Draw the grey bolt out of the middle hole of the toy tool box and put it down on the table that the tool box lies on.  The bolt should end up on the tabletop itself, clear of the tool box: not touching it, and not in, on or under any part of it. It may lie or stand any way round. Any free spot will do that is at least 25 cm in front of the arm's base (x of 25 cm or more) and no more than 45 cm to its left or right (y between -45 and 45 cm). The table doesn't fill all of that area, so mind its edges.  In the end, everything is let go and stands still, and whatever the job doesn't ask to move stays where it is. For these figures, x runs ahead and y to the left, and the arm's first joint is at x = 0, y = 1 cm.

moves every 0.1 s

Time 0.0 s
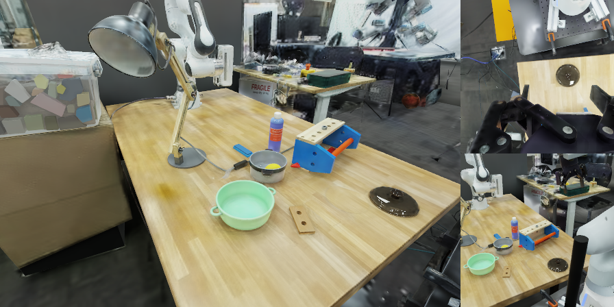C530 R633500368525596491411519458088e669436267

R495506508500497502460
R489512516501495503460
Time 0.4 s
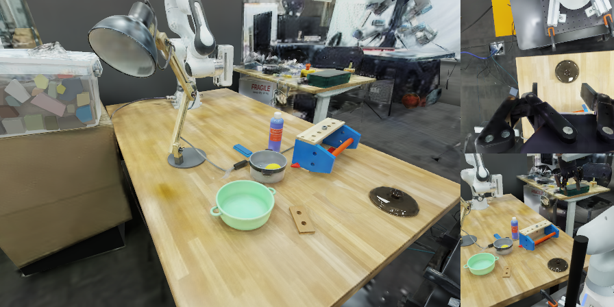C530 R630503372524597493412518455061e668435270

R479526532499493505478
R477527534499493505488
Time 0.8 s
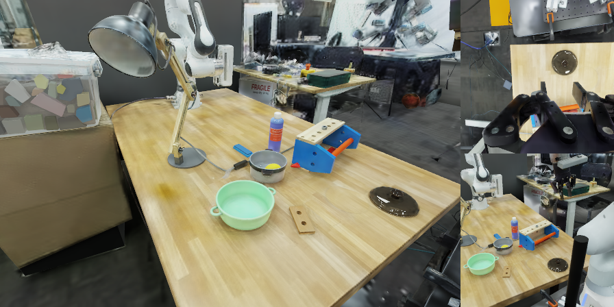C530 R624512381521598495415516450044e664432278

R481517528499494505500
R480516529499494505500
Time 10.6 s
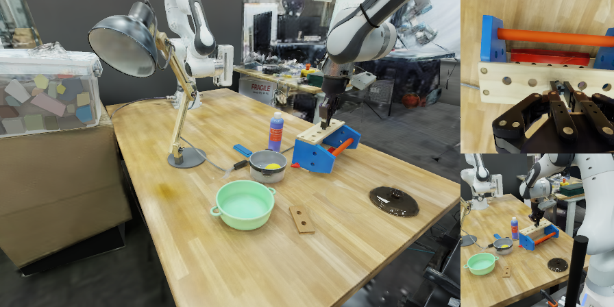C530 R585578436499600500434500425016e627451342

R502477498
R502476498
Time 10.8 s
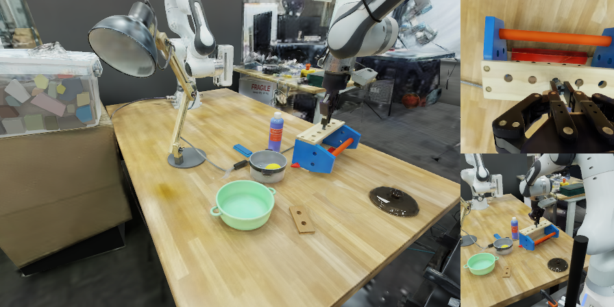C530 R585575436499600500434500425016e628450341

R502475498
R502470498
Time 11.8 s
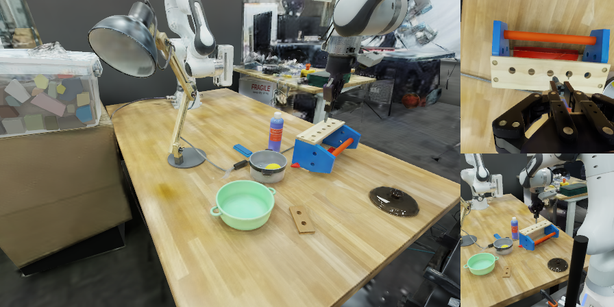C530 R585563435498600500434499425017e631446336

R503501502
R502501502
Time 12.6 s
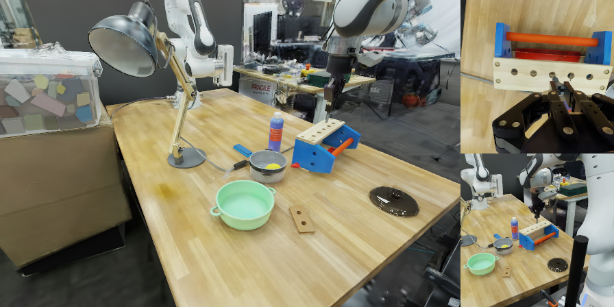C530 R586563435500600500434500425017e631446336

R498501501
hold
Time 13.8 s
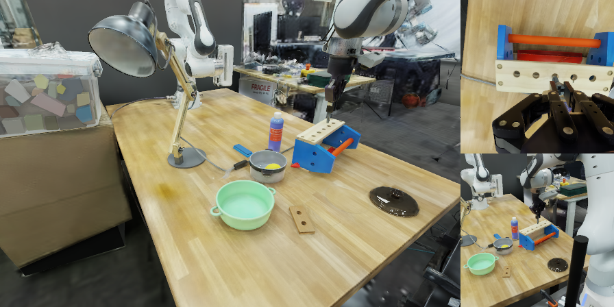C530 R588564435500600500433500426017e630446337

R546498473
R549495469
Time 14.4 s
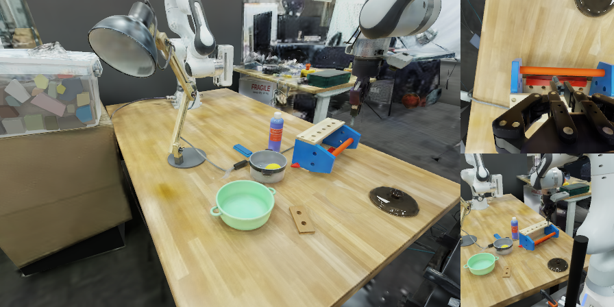C530 R606565427502600497432499427017e637440330

R535496476503497503490
R536497475503497502490
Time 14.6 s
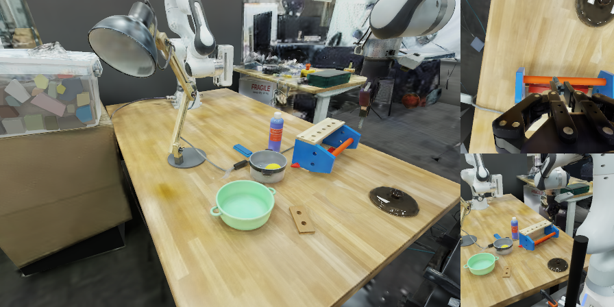C530 R611565425502600497432499427017e639439328

R537498475504497502490
R542499473504497502490
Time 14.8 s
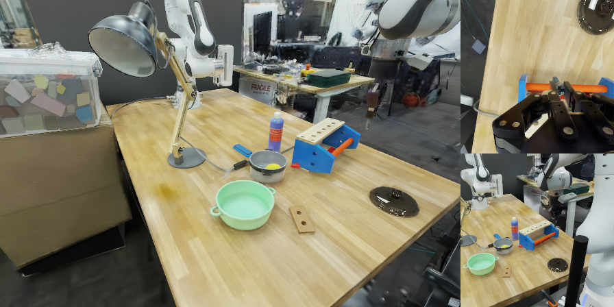C530 R617565422502600497432499427017e642438326

R534498477504497503490
R533506477504497503490
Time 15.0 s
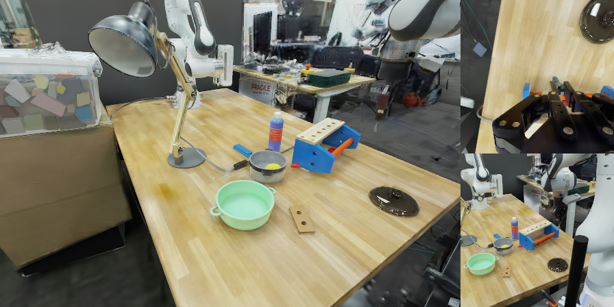C530 R623566420502600497432499427017e644436324

R532513477504497502490
R534521476503497502490
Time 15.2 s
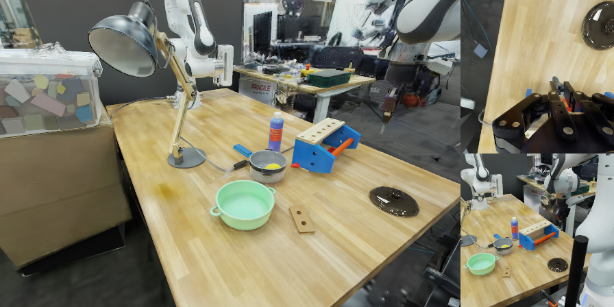C530 R627568417502600497432499427017e645436323

R526517481503497502490
R520523485504497502490
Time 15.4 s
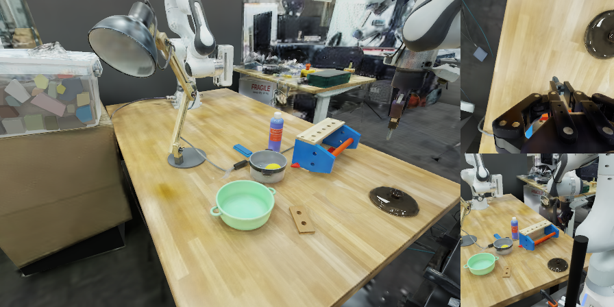C530 R632572415502600496432499427017e646436323

R514530490504497502490
R512539491504497502490
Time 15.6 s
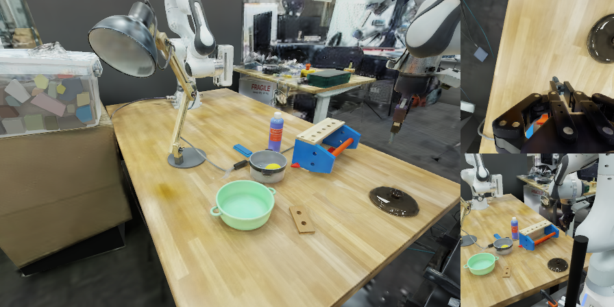C530 R634575413502600497433500426017e646436324

R509534493503498502490
R506538496503498503490
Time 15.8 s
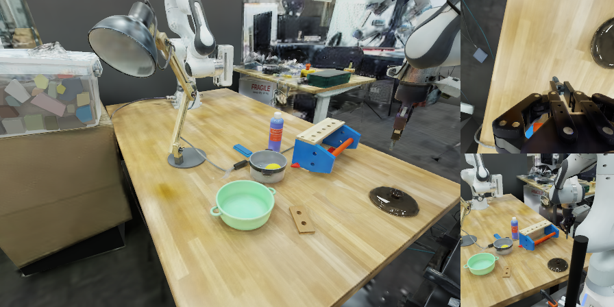C530 R635581412503600497433500426017e645437326

R503537499503499503490
R502537501503499503490
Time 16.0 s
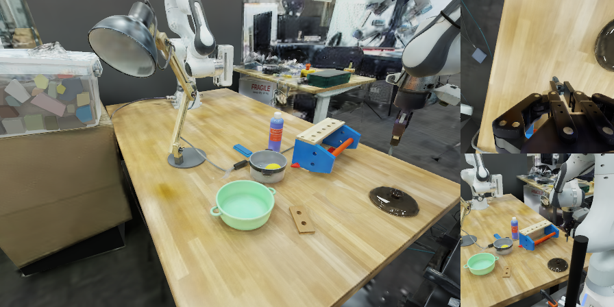C530 R635586412502600498433500426017e643439330

R501530501502499502490
R500526501502498502490
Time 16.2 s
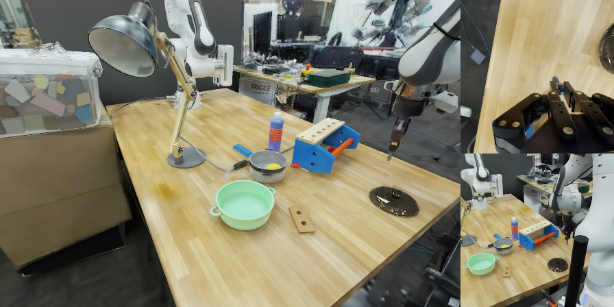C530 R636590411503600497433500426017e642441333

R500521503503498503490
R499517504503499503490
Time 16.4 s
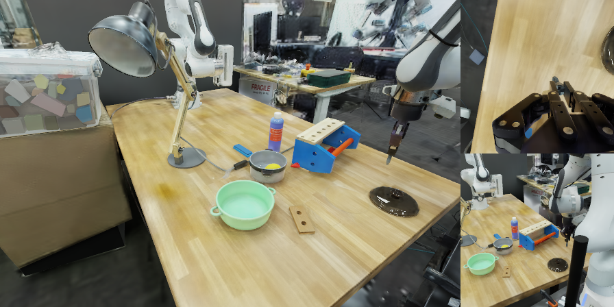C530 R635593411502600497433500426017e641442335

R500515504503499503490
R500513504503499503490
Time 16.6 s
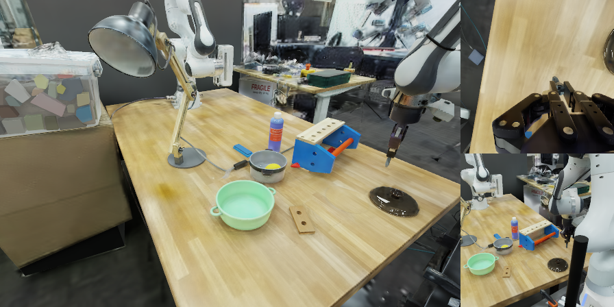C530 R636596411502600497433499426017e641443337

R500510505503499503490
R500509505503499503490
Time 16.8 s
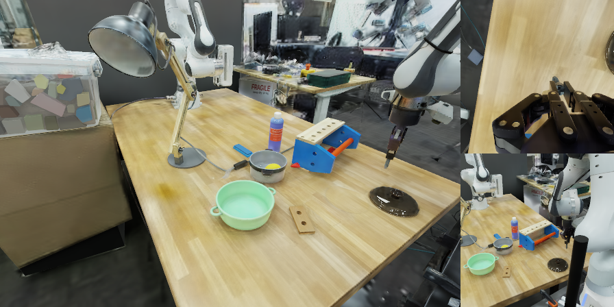C530 R635597411502600497433499426017e641444338

R500509505503499502490
R500510504503499502490
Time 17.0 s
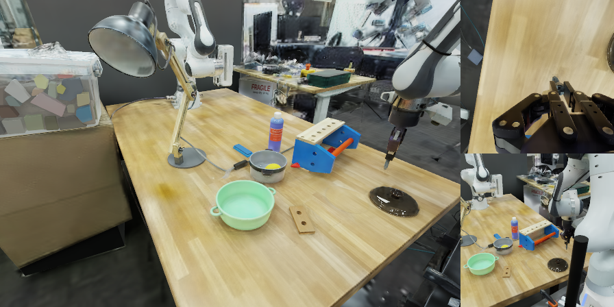C530 R636598411502600497433499426017e641445339

R500509504503499502490
R500506503503499503490
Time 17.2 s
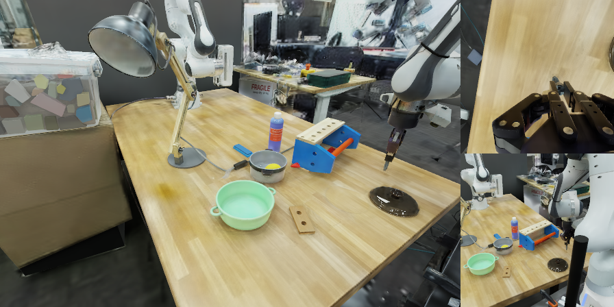C530 R636599411502600497433500426017e640445339

R500504504503499503490
R500501504503499503490
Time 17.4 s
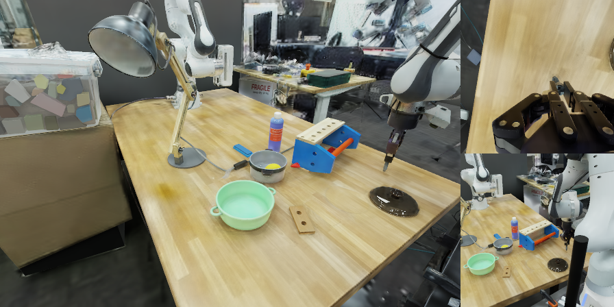C530 R635600411502600497433499426017e640446340

R501500504503499502490
R500500503503499502490
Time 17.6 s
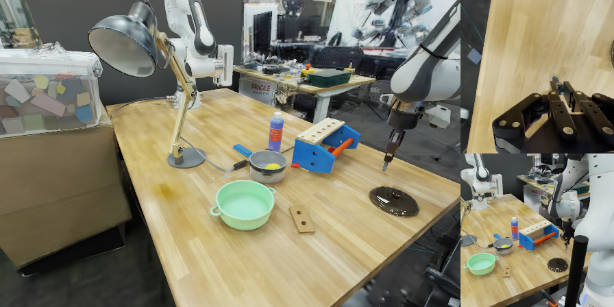C530 R635600412502600498433500426017e640446340

R501501502502499502490
hold
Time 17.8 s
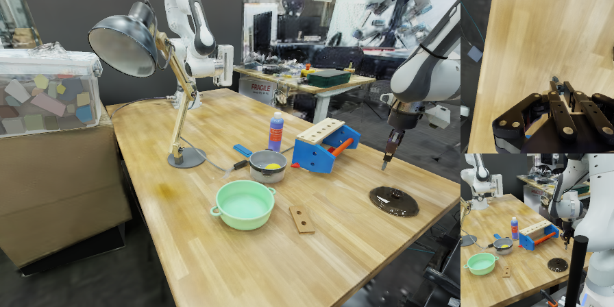C530 R635600413501600499433500425017e641446340

R501501498
R500500497
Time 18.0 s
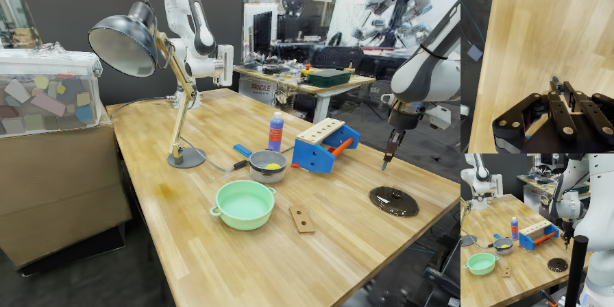C530 R636600413500600499434500425017e641446341

R499499497
R499499498
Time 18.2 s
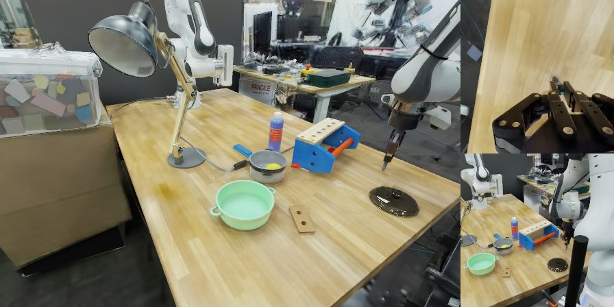C530 R636600413500600499434500425017e641446341

R499498499
R500498499
R500498499
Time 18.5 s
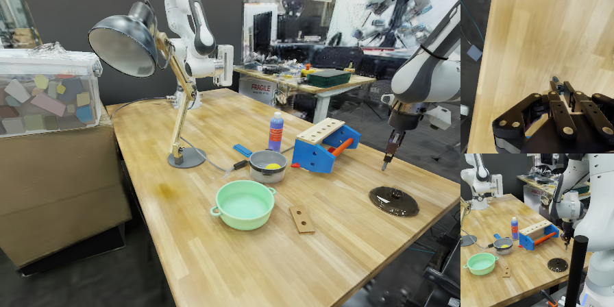C530 R636600412500600499434500425017e641446341

R500498499500500500528
R500498499500500500528
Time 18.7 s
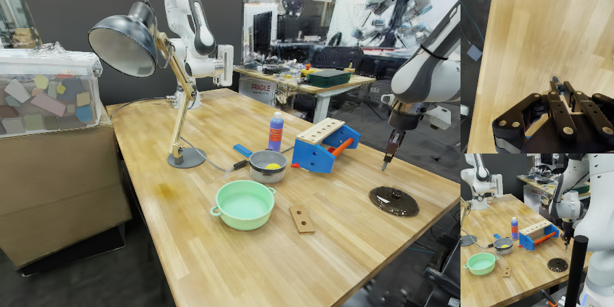C530 R636600412500600499434500425017e641446341

R500498499500500500527
R500498499500500500518
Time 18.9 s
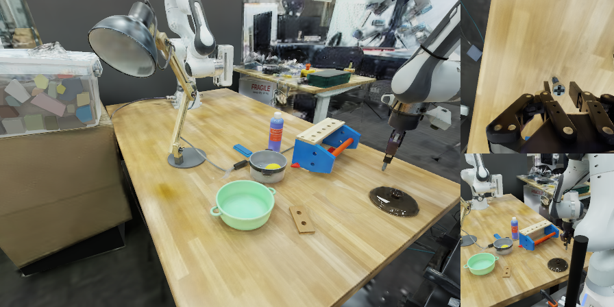C530 R636601412500600499434500425035e641446341

R500498499500500500509
R500498499
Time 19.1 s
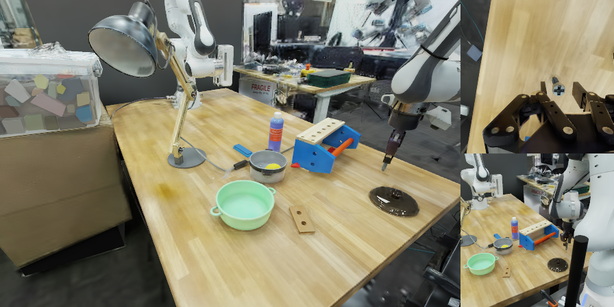C530 R636600412500600499434500425044e641446340

hold
hold
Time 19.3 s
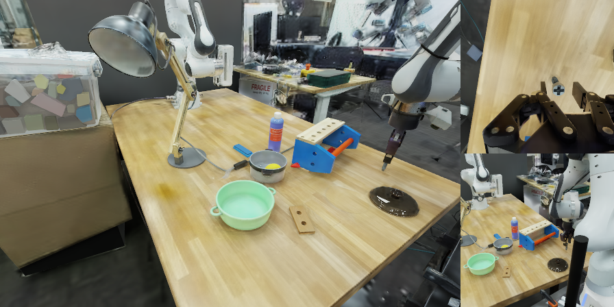C530 R636600412500600499434500425044e641446340

hold
hold
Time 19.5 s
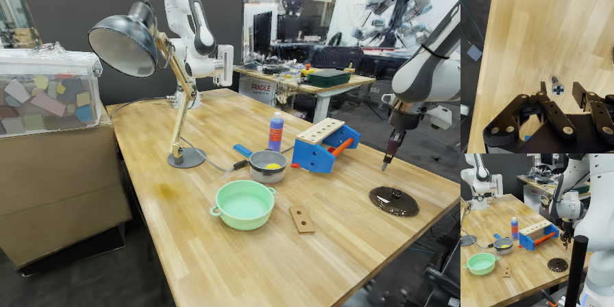C530 R636600412500600500434500425044e642445340

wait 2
R500489500
R500477500
R500458500
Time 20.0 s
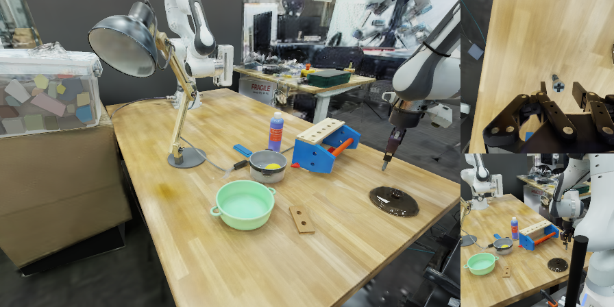C530 R635599413500600500434500425044e642445339

R500442498
R501428496
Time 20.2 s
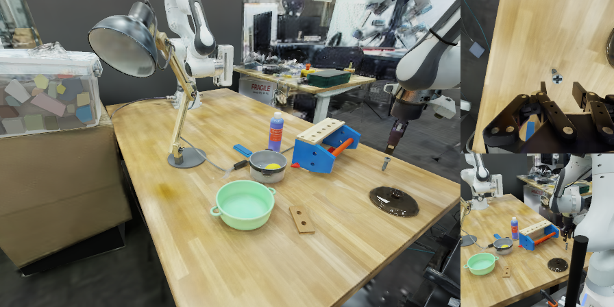C530 R635590414499600501435500424044e643441333

R501420494
R502441492
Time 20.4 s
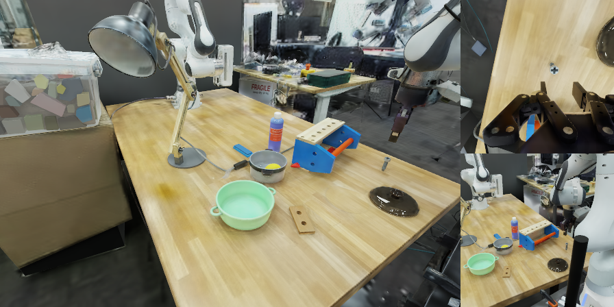C530 R635582414499600500435499424044e645438328

R503464492
R504487492499502498500
